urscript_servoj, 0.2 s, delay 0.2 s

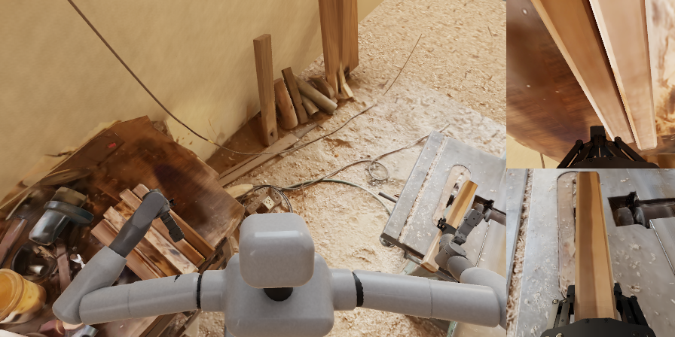R joints 37 111 -93 -100 118 -20 -13, 287 -707 61, 63 -53 -56, -64 -77 0, 46. L joints 68 82 -69 -128 26 -24 -80, 343 399 125, 34 17 -92, -54 84 -4, 0. Camera -140 43 1194, 53 1 -85, -1 -100 -2
servoj([0.6494, 1.9394, -1.6306, -1.7462, 2.0570, -0.3498, -0.2238]) # right
rq_move(95) # right
servoj([1.1913, 1.4352, -1.2008, -2.2359, 0.4534, -0.4204, -1.3902]) # left
rq_move(255) # left

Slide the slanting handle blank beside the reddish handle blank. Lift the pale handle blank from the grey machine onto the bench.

servoj([0.6504, 1.9459, -1.5820, -1.8651, 1.9972, -0.3505, -0.3079]) # right
rq_move(255) # right
